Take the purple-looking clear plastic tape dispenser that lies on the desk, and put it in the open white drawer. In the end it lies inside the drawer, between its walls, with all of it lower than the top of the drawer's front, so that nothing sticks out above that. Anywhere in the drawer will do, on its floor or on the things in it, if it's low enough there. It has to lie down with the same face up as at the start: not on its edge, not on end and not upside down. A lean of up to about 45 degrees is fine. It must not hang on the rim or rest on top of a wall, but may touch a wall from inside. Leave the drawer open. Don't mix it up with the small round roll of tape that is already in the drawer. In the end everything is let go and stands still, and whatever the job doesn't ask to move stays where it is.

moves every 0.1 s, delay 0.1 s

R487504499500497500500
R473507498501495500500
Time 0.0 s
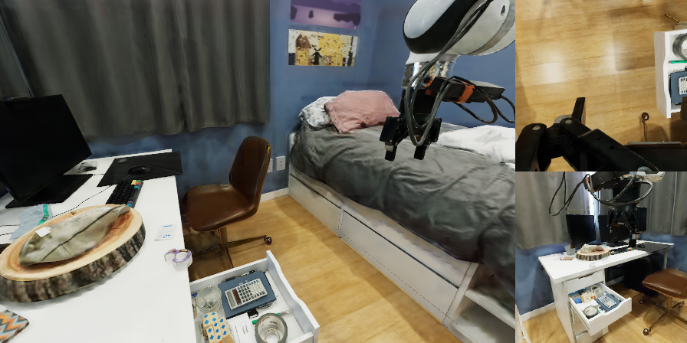C522 R590551376495600492404493474084e610445270

R450513497501491500500
R432519497502490500500
R419523496502489500500
R414526496502488500500
R414526496502487501500
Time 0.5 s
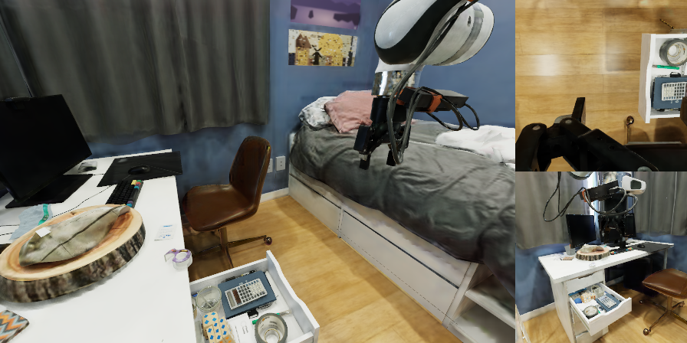C522 R568556374498600493408495460084e606445274

R415526498502487501500
R415525501502486501500
R414524502502486501500
R412525503502485501500
R411526503501485501500
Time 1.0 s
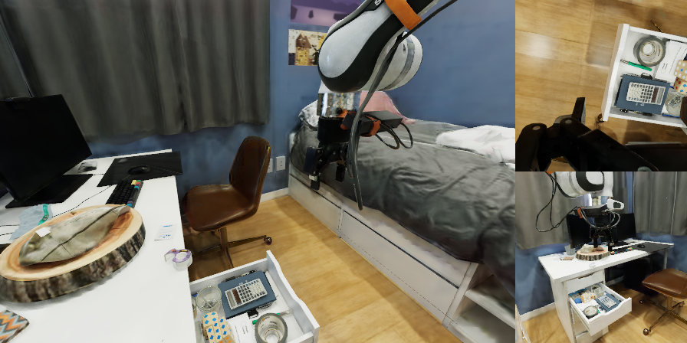C522 R538566371499600495419496442084e596446285

R410527504501485501500
R411528505502485500500
R411530505502485500500
R412531506503485499500
R411532506503485499500
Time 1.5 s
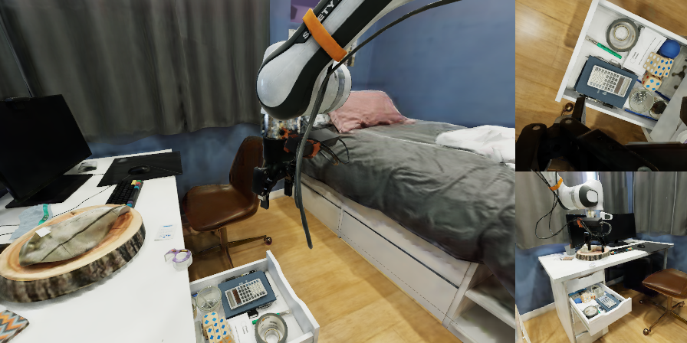C522 R506576368499600496433496426084e582453298

R411533507503486499500
R411534507503487500500
R411536508503488500500
R411538508503490500500
R412540507503491499500
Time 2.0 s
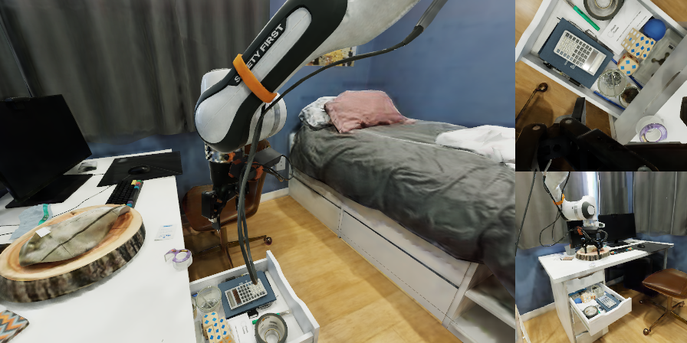C522 R476587367499600499448498415084e564466309

R418542507502494499500
R424542506501497498500
R438539508
R449536509
R467524511
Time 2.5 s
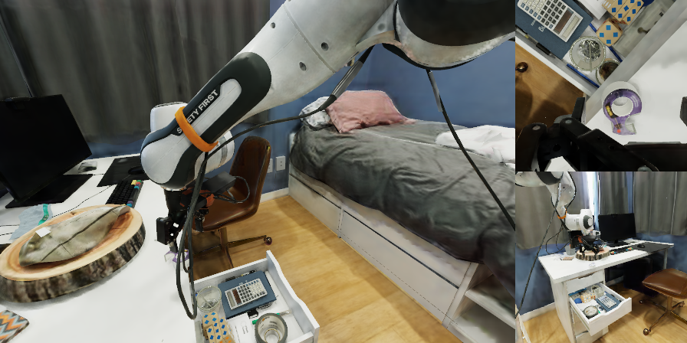C522 R451603365498600499453498412084e549485314

R481512511
R490503511502501498500
R495497509502501498500
R498495507502501498500
R499496506502501497500
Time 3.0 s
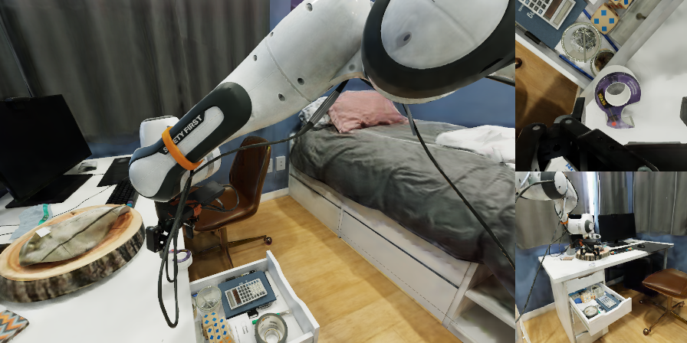C522 R446606367498600499453498412084e544493316

R499498504
R499500503
R499502501
R500502500
hold
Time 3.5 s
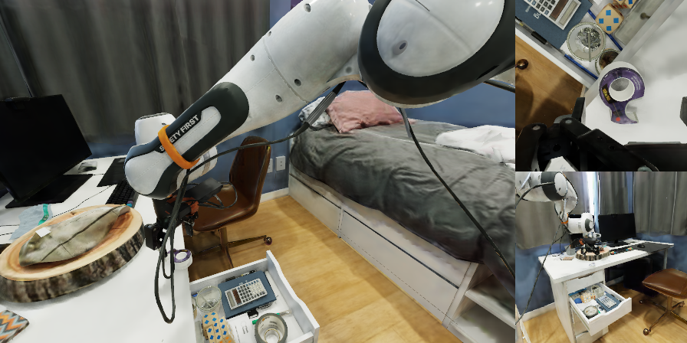C522 R446606368500600500452500412084e544494316

hold
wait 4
R499509503
R498519506
R497528506
R497535505
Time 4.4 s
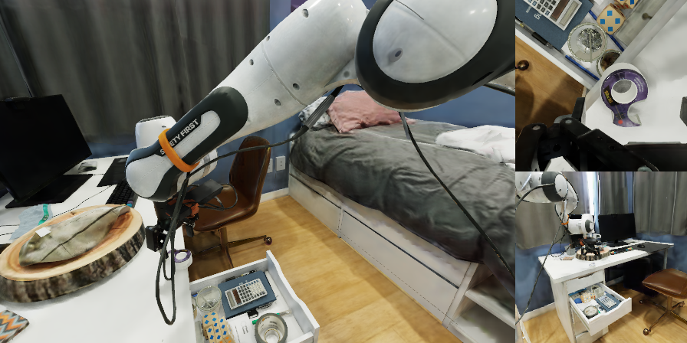C522 R446609369501600500451501413084e543496316

R495533504
R493529504
R491519504501499503492
R491511504501499504492
R492506504502499504460
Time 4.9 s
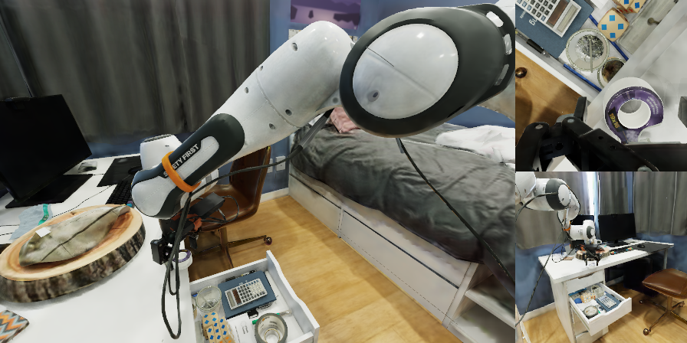C522 R447618369503600499451500413076e541502317

R492503504502499503460
R493503504501499503460
R494503503501499503460
R494504503501499503460
R495505503501499502460
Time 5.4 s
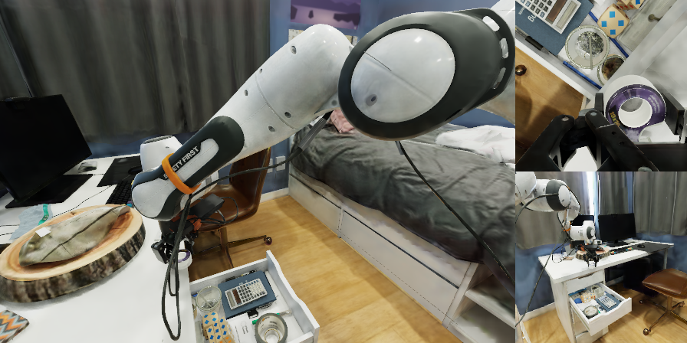C522 R446618369501600500451500413052e541503317

R497494502501499502460
R498484501500499501460
R499472500
R501460499
R503465497
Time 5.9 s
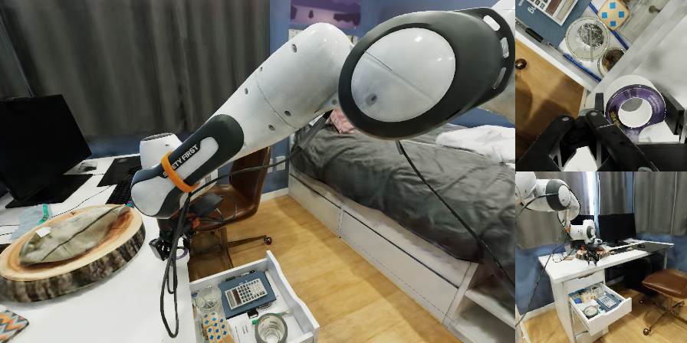C522 R444614371499600501451501413052e541502317

R506474495
R509485493498499498490
R510492491497499497490
R511495491497499497490
R510495491497499497490
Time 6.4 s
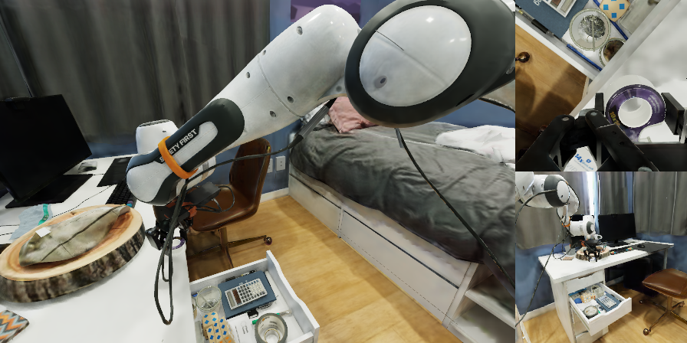C522 R443609371499600502451501413052e542499317

R508494492
R506494493
R504495495
R502497496
R501499497
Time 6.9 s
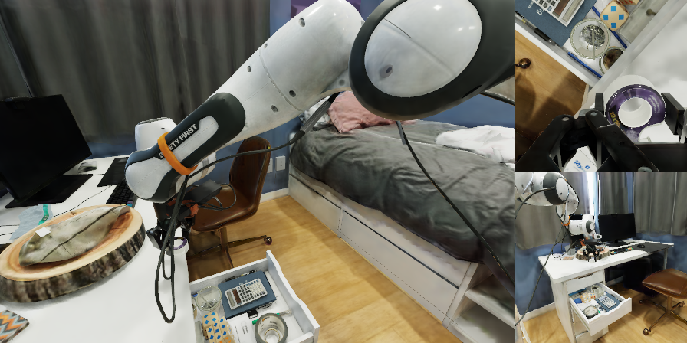C522 R445607370501600501452501412052e542497316

hold
hold
R499501501
R498501502
R498501502
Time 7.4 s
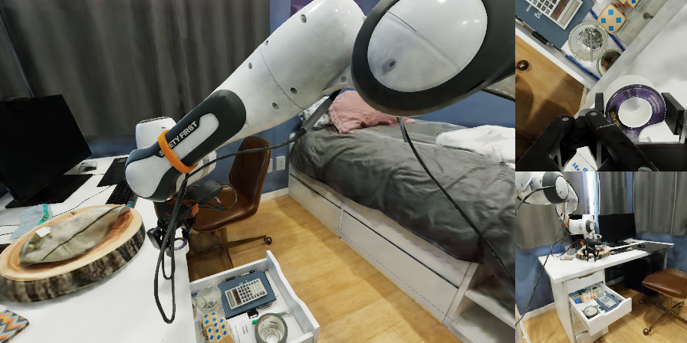C522 R446608369501600500452500412052e543496316

R498501502
R498501501
R498501501
R498501501
R510501505
R522501509
R543503516
R560504520
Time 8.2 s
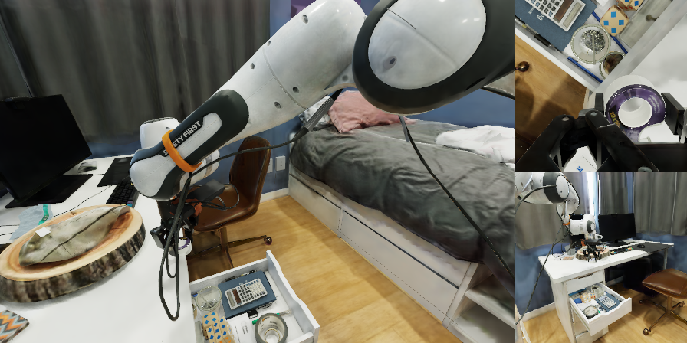C522 R450609372501600499452500412052e545494318

R573510521
R579515520
R577527516
R572537513
R561550510
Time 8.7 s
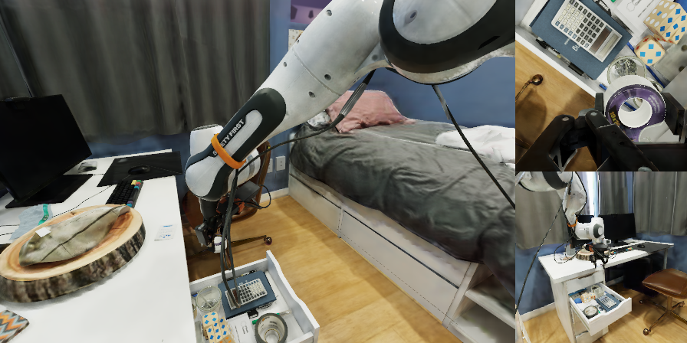C522 R476617381501600498452499412052e554488323

R552559509
R538568508
R527576508
R515580507503499501490
R507581508503499501490
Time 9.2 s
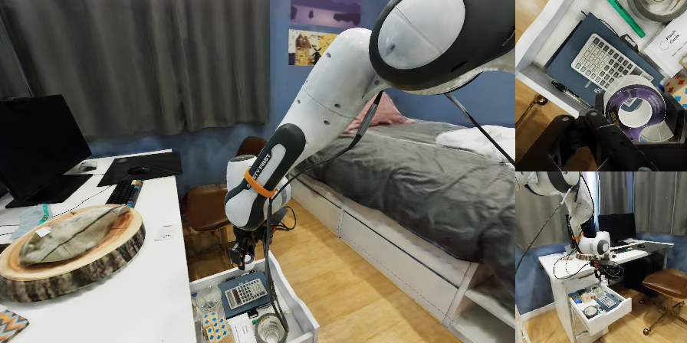C522 R493641382501600497451498413052e556495329

R499573509503499501490
R494566512504498501490
R492553514504498501490
R492544514504498501490
R492533513504498500490
